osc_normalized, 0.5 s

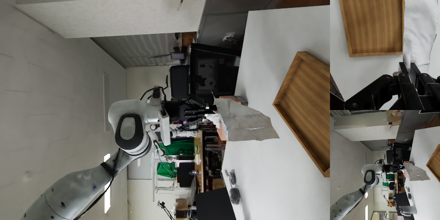R 544 -269 260, 2 -1 -100, 20 98 0, 8. Camera 78 -586 382, 83 56 7, 4 6 -100

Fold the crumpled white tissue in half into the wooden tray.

[-0.204, -0.396, 0.001, 0.005, 0.007, 0.036, 1.00]
